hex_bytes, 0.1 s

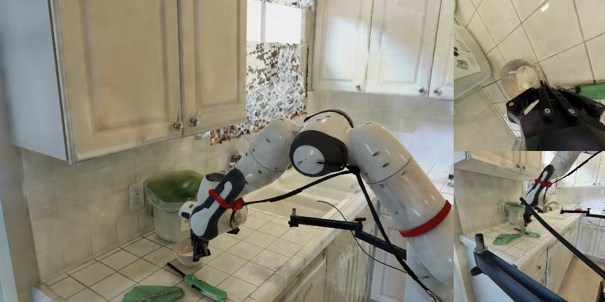R -107 684 1148, -22 94 25, 41 32 -85, 5. Camera 736, 0 25 97, 100 0 0

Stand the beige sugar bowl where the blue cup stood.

832805778800800800FFF
